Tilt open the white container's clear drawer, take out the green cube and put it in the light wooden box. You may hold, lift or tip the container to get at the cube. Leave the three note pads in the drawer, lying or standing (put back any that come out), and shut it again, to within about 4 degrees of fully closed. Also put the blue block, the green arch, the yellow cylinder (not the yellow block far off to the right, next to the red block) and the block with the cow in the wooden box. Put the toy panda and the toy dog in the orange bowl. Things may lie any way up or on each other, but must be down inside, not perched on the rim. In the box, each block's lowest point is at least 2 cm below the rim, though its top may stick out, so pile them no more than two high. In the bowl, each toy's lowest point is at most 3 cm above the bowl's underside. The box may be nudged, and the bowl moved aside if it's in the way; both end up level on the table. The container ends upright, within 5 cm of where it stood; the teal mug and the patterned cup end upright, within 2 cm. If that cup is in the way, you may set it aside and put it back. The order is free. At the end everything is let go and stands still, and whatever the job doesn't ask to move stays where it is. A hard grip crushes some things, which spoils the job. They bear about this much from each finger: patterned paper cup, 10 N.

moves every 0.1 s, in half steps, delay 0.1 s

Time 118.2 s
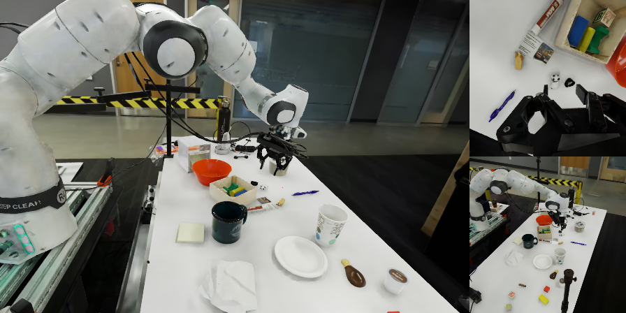C524 R545607460487598513412483543054e463496386

R519526531510490513500
R519526531510490513500
R515526531510490510500
R507526530510492510500
R501524528508494509500
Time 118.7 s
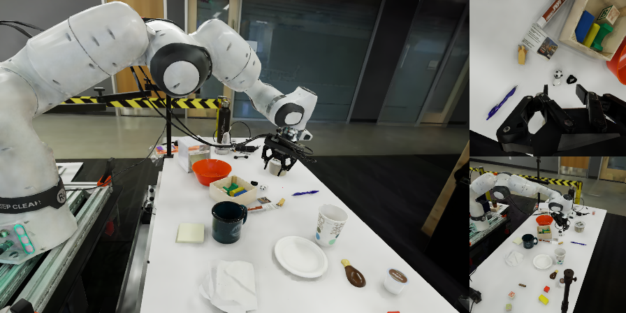C524 R549608461483597515411478540054e465504388

R497522525507494508500
R495520524506494505500
R493520522506494505500
R497518518505496504500
R504510511
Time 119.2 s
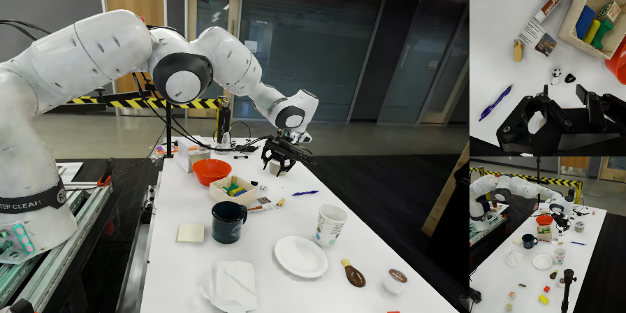C524 R547610464480596517411474537054e466508389

R509502502
R510494497
R505492496
R501494496
R497498498
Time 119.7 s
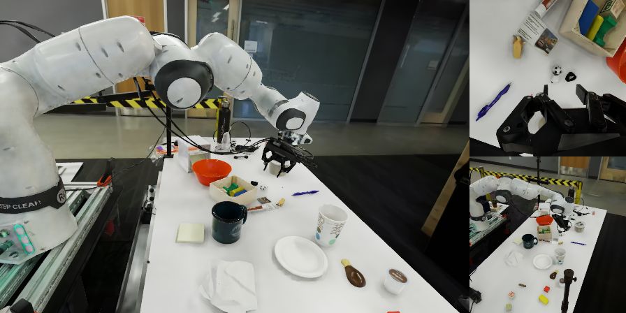C524 R549611465480596518411474536054e466510390

R495500496
R495500496
R497498498
R497498498
R497498498
R497498498
R497498498
R497498498
R497498498
R497498498
R498498499
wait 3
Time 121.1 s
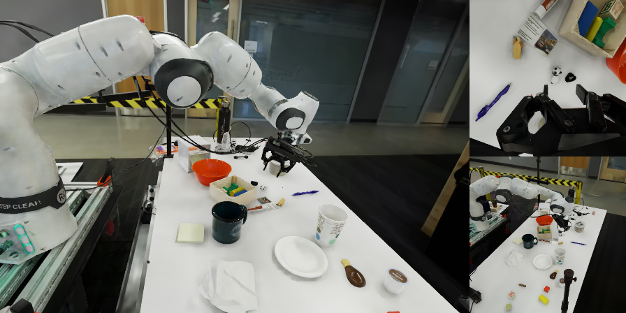C524 R548611464480596518410474536054e466509390

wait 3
R498512503496506495492
R495524504493510490492
R491540506490514483494
R487552508485514479500
R485558506486510482500
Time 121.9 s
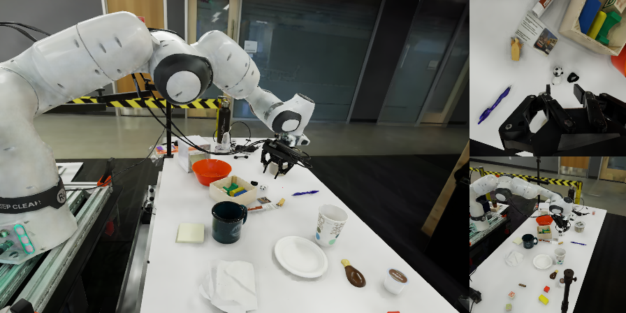C524 R547615465485598517412480543046e465508391

R486560505489506484500
R494556505491504488500
R499554504494502491500
R504546505496500492500
R507546510498498493500
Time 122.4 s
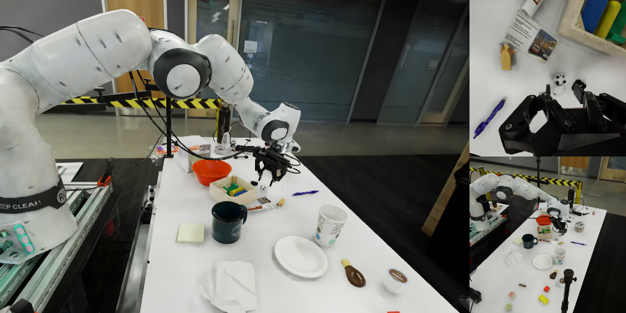C524 R544624465490599513413485547046e464507393

R509536512
R510528513
R512520514
R514514515
R514514515499498494460
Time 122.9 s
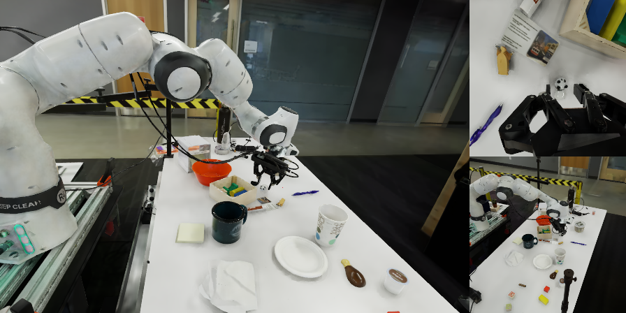C524 R544628465491599512412486546046e464509394

R512514514501500496460
R510512513501500498460
R508508509501500498465
R506502505500500500473
R502500501502500501477
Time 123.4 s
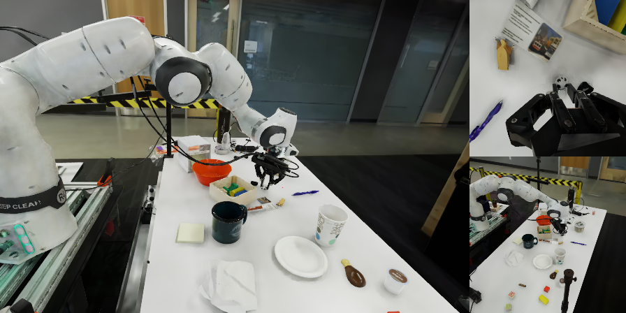C524 R546629467493599512412489546023e464511395

R497500500500500503477
R494500498500500503477
R494500498
R492500497
R492500497
R492500497
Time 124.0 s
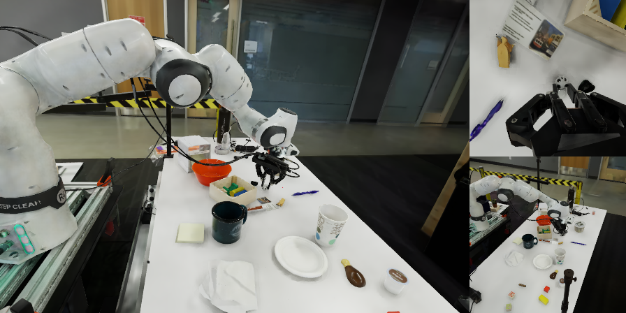C524 R546629467493599512412488546022e465512395

R496478495
R499454492
R504422488
R506392485
R504386485
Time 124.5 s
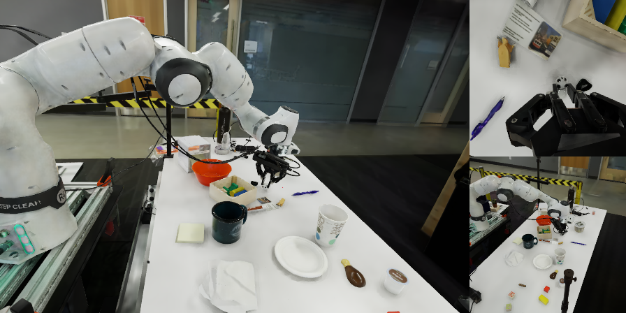C524 R547624467492599513412487547022e464509394

R498392483
R491424486
R484454488
R481476489
R482486491
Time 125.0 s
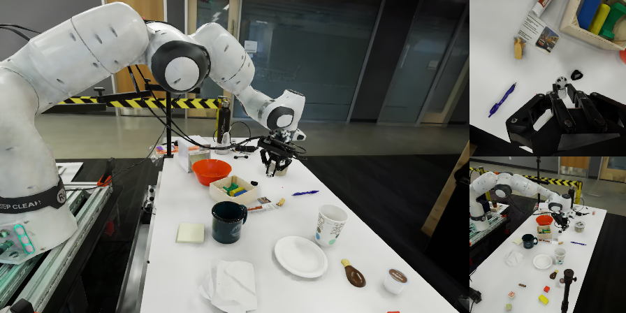C524 R548612466493599512412488546022e463503392

R484486491
R489482492
R490482493
R492484497
R494492498
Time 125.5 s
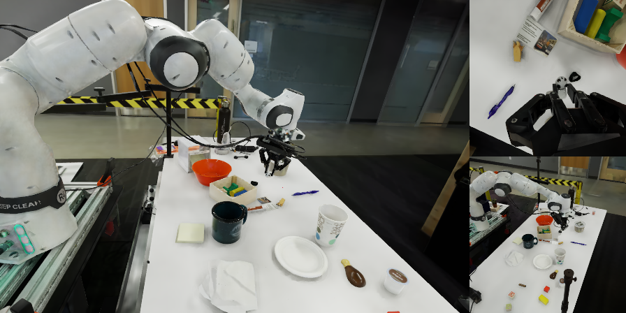C524 R547611465492599512412487546022e463501391

hold
R503506500
R504508501
R506506502
R505502504
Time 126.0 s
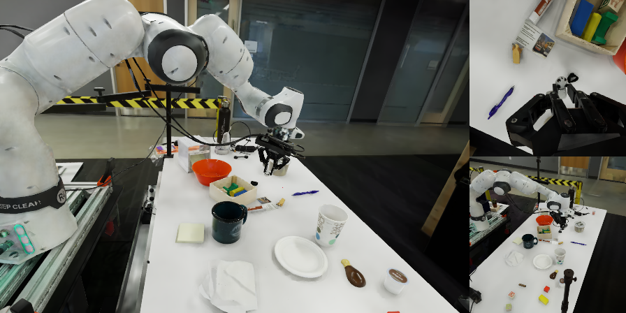C524 R546610464492599512412487546022e462499391

R504502505
R504502505
R504502505
R504502505
R505502504
R505502504
R506500502
R504502501
R503502502
hold
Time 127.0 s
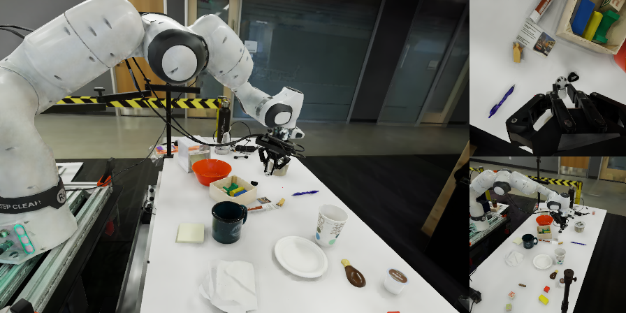C524 R546610465493599512412488546022e462499391

hold
hold
hold
hold
hold
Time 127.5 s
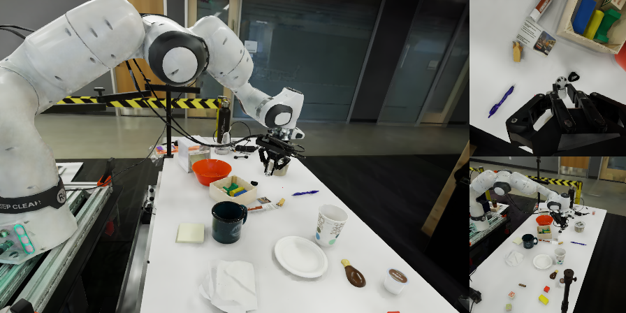C524 R547611465493599512412488546022e462499391

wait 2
R469494505
R440490510
R412486514
R395478514
R386470510
R407470498497506498490
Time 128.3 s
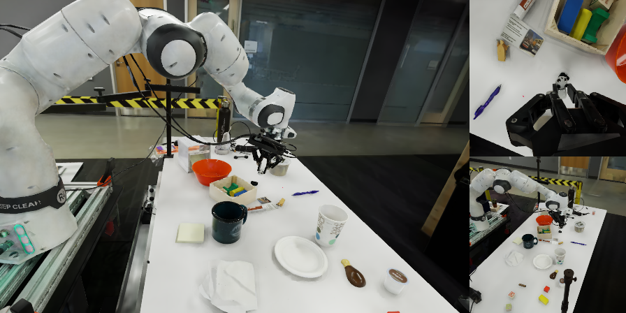C524 R536611470491599513411486544022e460495392

R405472494497508498490
R402474492497508498490
R389476495498506499490
R406478493498506499490
R405480494498506499490
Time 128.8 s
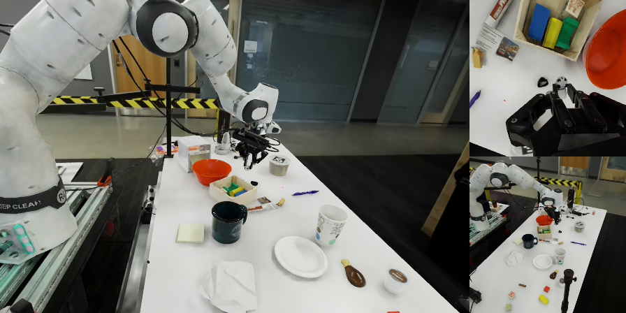C524 R521609474491599512412487545022e454485392

R402482495498506499490
R392484497498506499490
R409484495498506496490
R406486495498506496490
R404488496498506496490
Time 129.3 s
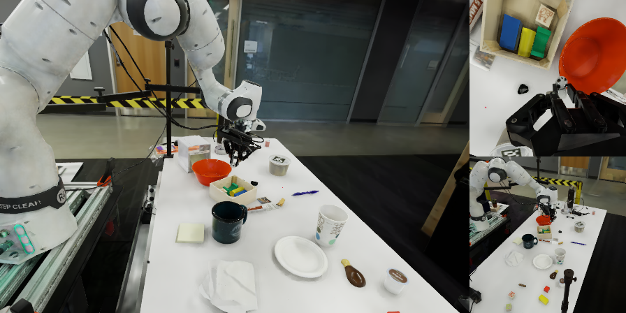C524 R507609476491599512412487545022e449479393

R394492499500506497490
R412490494500506497490
R410498493500506497490
R410504493500506497490
R406510495500506497490
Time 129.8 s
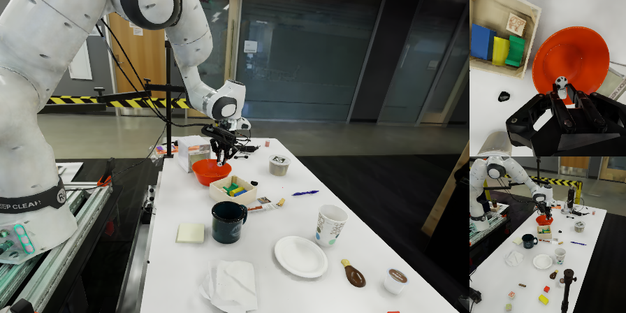C524 R494610479491599512412487546022e445475394

R422532494
R443552490
R466566485
R484580485
R494574488
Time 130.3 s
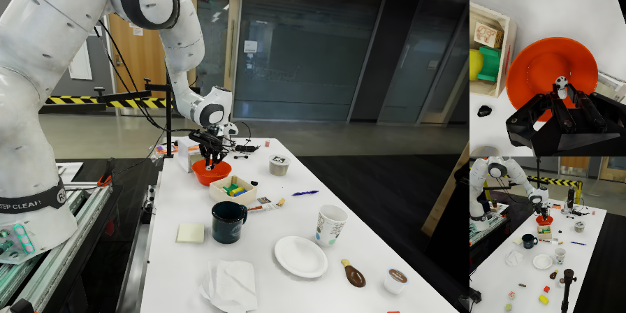C524 R483619480491599512413486547022e444476398

R496562492
R497538498
R499516502
R499502504
R500498503
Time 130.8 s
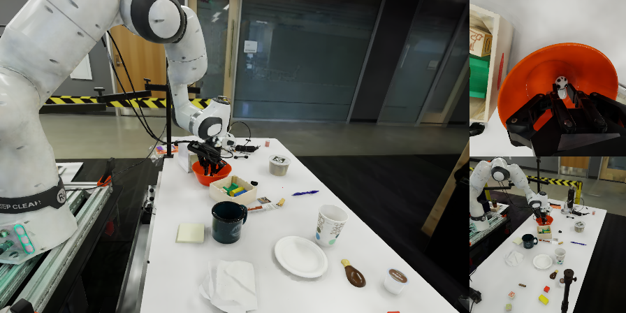C524 R482628478491599512413486547022e447481400

R499498502498502496514
R498498499498502496513
R497500498500502497513
R497498498500500497508
R498500496
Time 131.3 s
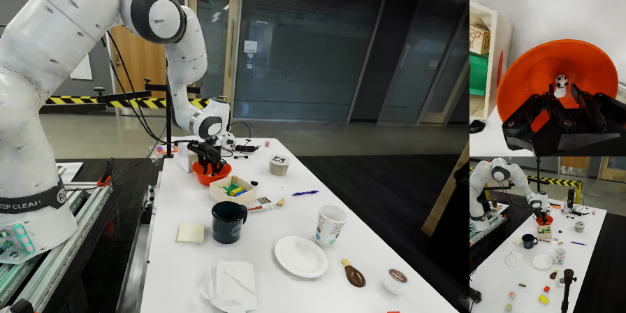C524 R483627479493599512413488548035e447481400

R496500495
R496500495
R495498496
R497498498
R498496499
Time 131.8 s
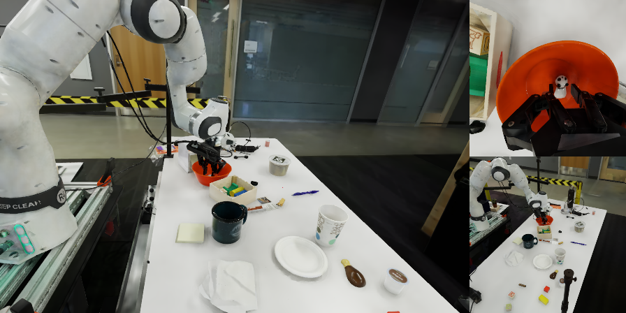C524 R482628479493599512413488548036e446481400

R500496497
R500468497
R500442497
R512406491500500500510
R520378483498502503510
R542394467495502504508
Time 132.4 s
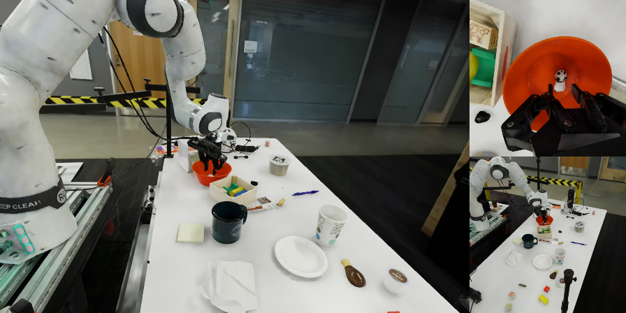C524 R485619480495599513413490548046e444477398

R558420456495502504500
R566450452495498504500
R571474455495498506500
R576484462497496508500
R581486465498496506500
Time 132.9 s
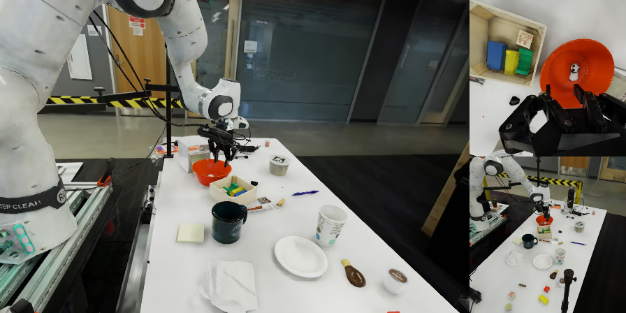C524 R497608471498600509414493550046e442471392

R585490469498496506500
R586496472498496506500
R587502473498496506500
R589508474498496506500
R592510473498496506500
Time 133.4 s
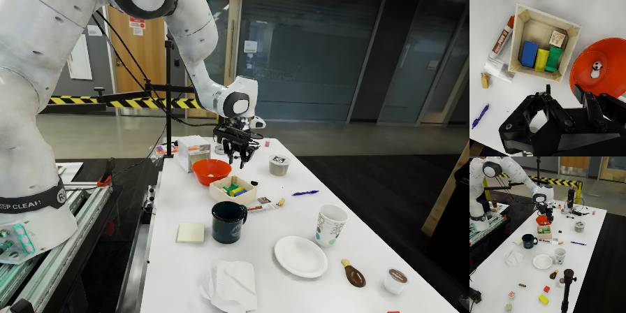C524 R513605463499600507414496551046e446473389

R592512473498496506500
R595514473498496506500
R596516471496496505500
R596518471496496505500
R596522471496494505500
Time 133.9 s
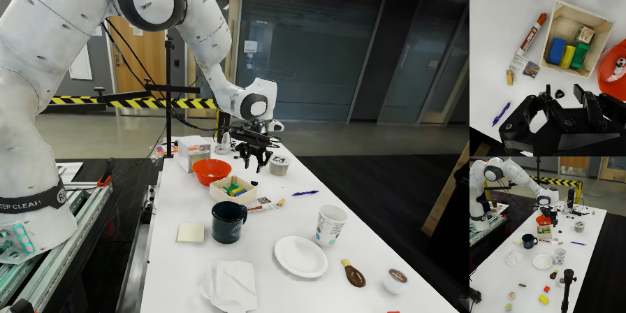C524 R529605455500600504415498552046e451478388

R596524471498494503500
R599526471498494503500
R593526472498496503500
R585526476499496504500
R574526480499496504500
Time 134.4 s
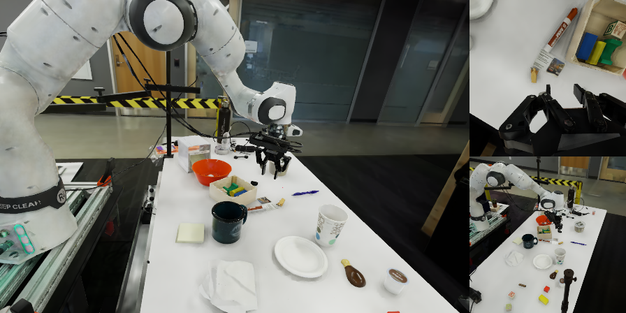C524 R547607448502600501415501553046e457487388

R562524486498494506500
R550522490500494507500
R542520494501494506500
R535518493501494506500
R530518493501496506500
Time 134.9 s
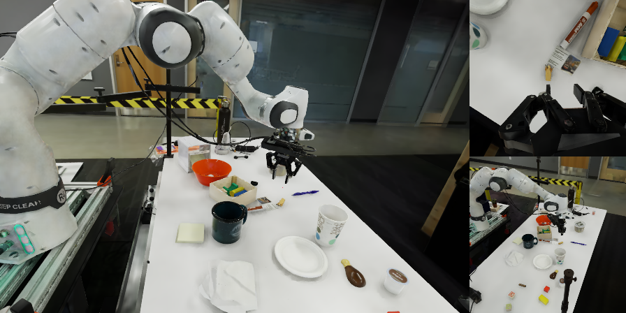C524 R556608445502600500415502552046e461494388

R526516492501496506500
R526516492501496506500
R523516492501494506500
R520516493501494506500
R516514495501494506500
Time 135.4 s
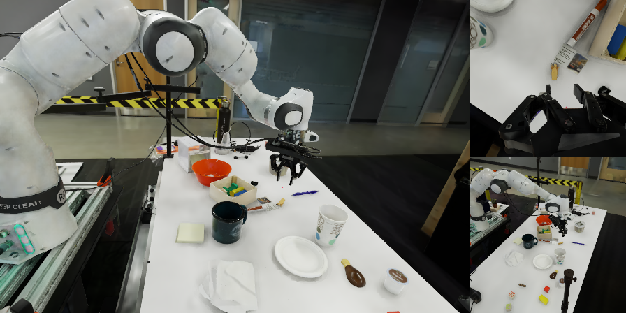C524 R559609444502600500415502553046e462497388

R511514496501494506500
R507512498501494506500
R504512498501494506500
R504512498501496506500
R502512497501496506500
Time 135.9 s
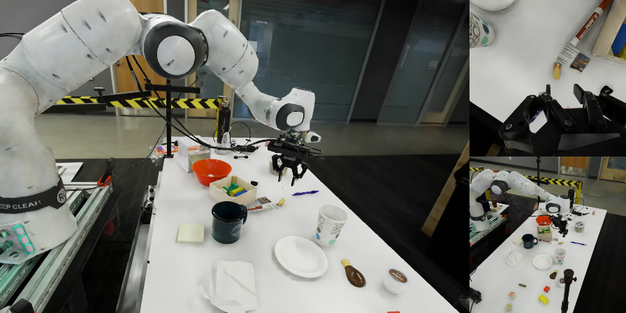C524 R560609443502600499415502552046e463498388

R503510500502496504500
R503508502
R502504504
R498500506
R496498505
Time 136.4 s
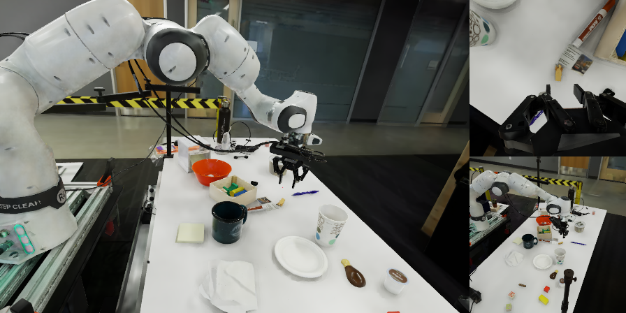C524 R561611443501600499414501550046e464500388

R495496504
R496496502
R497498500
R497498500
hold
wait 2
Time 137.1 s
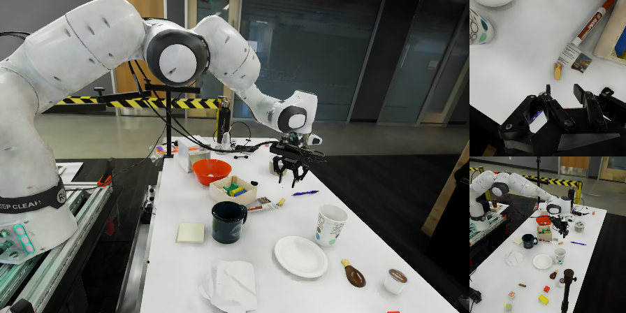C524 R561611443500600500414500551046e464501388

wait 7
R498522493499504502500
R497544490499508502500
R498566489500510500500
R501584488500512500500
R506588495500512497500
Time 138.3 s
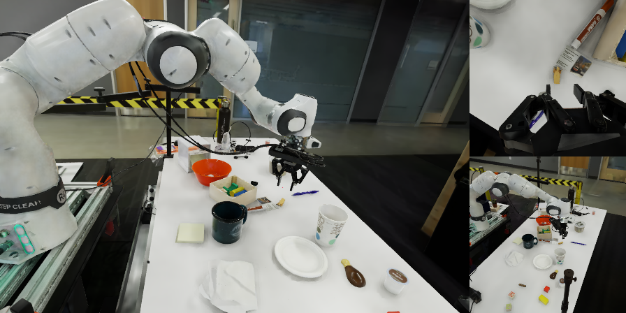C524 R559616441498600499415498552046e465503388

R510584500501510496500
R515570506502508494500
R518558509500506493500
R520538510500506493500
R523524509500506493500
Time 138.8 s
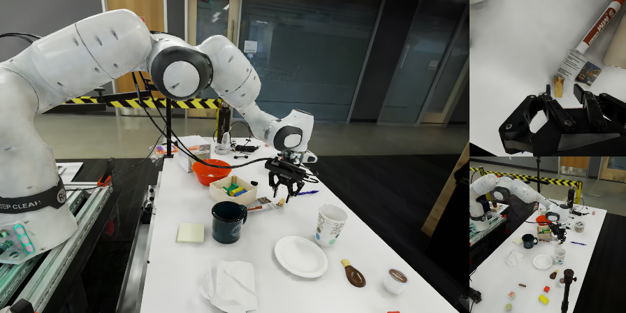C524 R558628440497600500416497554046e466508388

R523516509500506493500
R521512508500506493500
R518514509500504493460
R517514508499504494460
R515514506499504494460
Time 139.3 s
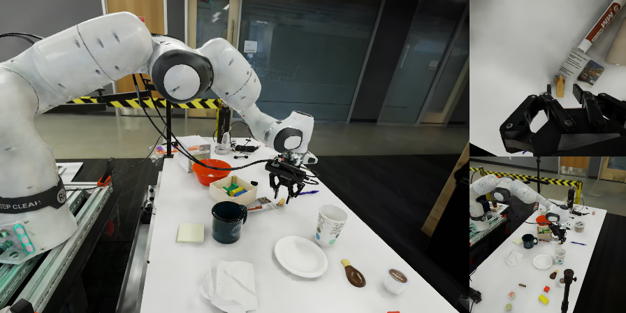C524 R559628441498600501416498554039e466509388

R511512506498502496465
R508506503498502496474
R506502499498500499483
R502502497498500499483
R501502496498500499483
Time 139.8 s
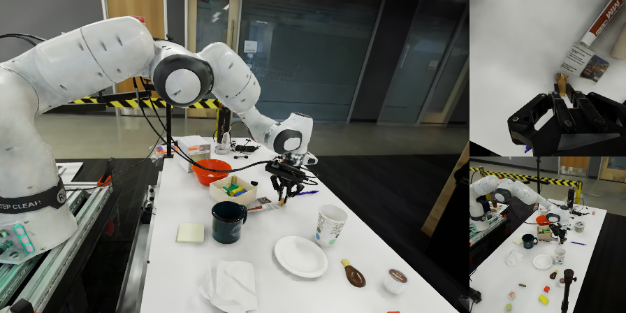C524 R560629442500600501417500556016e467511390

R499502494
R498502496
R498502496
R498502496
R497478498
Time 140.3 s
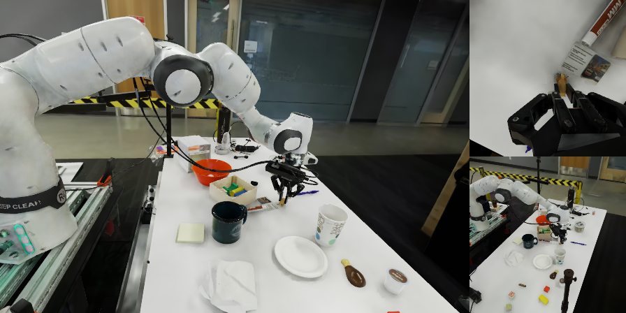C524 R561629442500600500417500556016e466511390

R497456498
R497424498
R495392496
R489384494
R479390492498500506490
R470420493500500507490
R468450493501500508490
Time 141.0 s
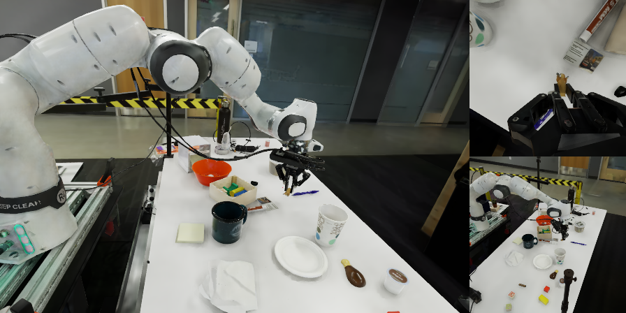C524 R565614442504600499417504556016e465505389

R466472495501500508490
R468482496501500508490
R471482496501500508490
R474478498501500508490
R477478498502500507490
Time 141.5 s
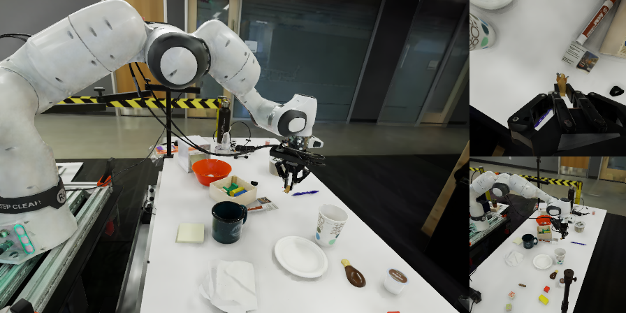C524 R562613442502600499417502555016e464502388

R483480500
R488488499
R493496500
R497504500
R500506503
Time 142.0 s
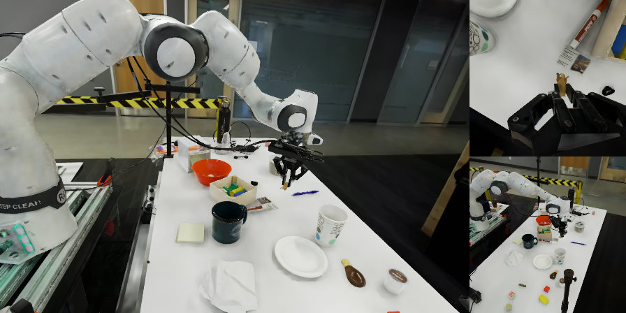C524 R560610441500600500417500556016e463498387

R503506502
R508504503
R508502503
R508502503
R508502503
R508502503
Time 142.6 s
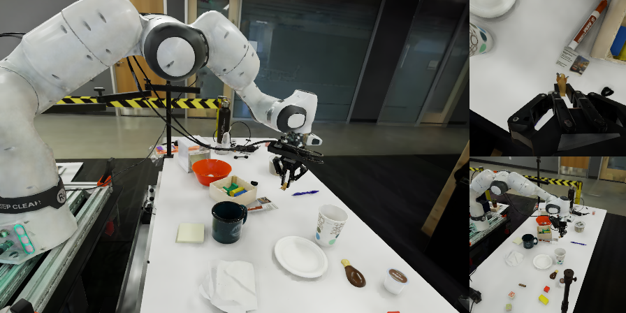C524 R559611441500600500417500556016e463498387

R508502503
R508502503
R508504503
R506504502
R504506501
R503506502
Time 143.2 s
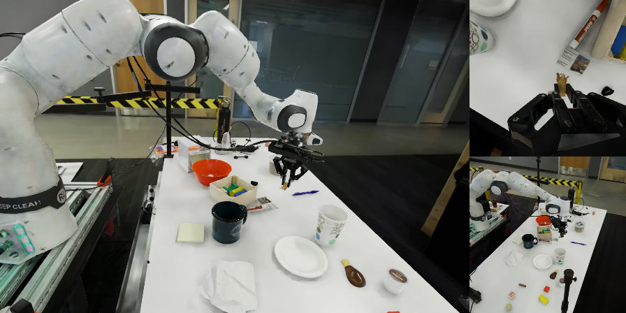C524 R560610441500600500417500555016e463499387

R503504502
hold
hold
hold
hold
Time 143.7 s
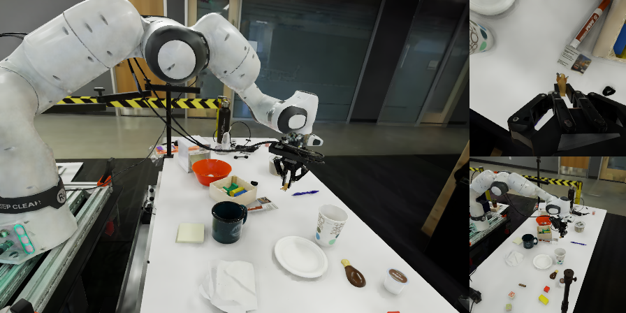C524 R561611442500600500417500556016e463499388

hold
R473494513
R448490523500502500490
R422486532
R402478532497506500490
R390470528496508502490
R412470512496508502490
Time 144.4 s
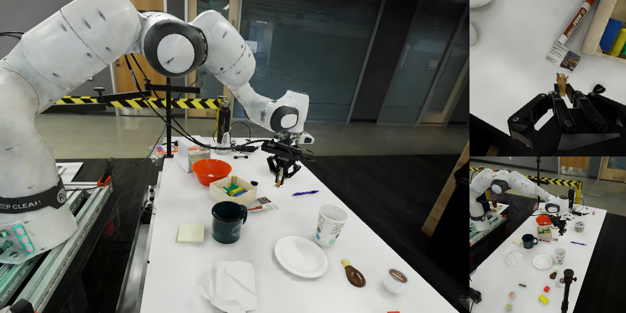C524 R552611450500600502416499555016e461495389

R411470506497508500490
R408472507497510500490
R396474513497510500490
R414478506497508500490
R410478508496508499490
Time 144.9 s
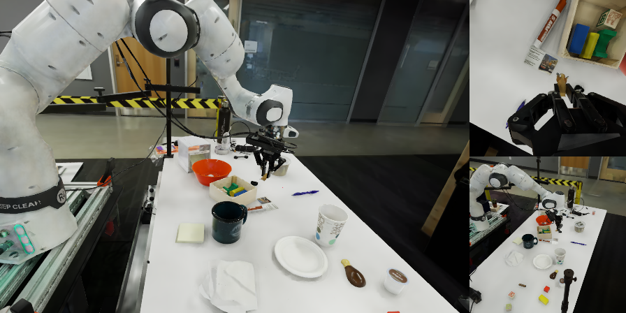C524 R540609455500600501418499557016e456487391

R406478510496508499490
R396480513496508499490
R415480504497508500490
R414480506497508498490
R411482506497508498490
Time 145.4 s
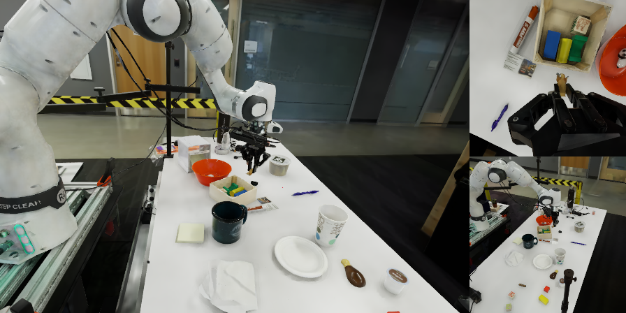C524 R527608462499600501419499558016e451481393

R399484512497508498490
R416486505496508499490
R416486505497508498490
R414488506497508498490
R406490510497508498490
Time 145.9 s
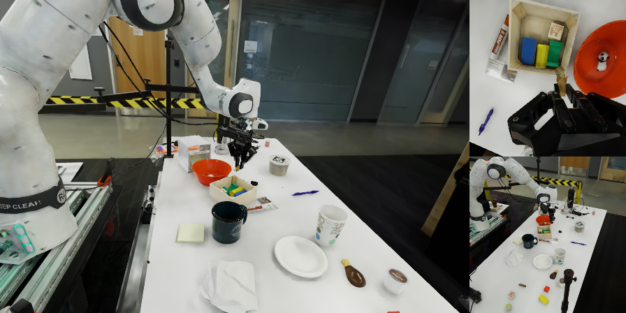C524 R512608468499600501420499560016e446477395

R422490502497506498490
R422498504497506498490
R420508503497508498490
R419516505497508498490
R434538498495506496490
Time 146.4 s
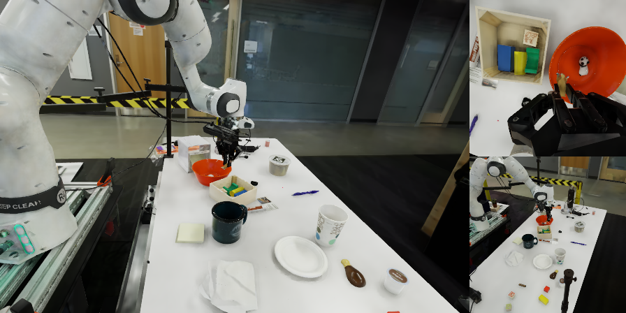C524 R499610474498600502422498562016e443475398

R453556493495504496490
R475570484496504495490
R491580481496504495490
R498572483496504495490
R498560486
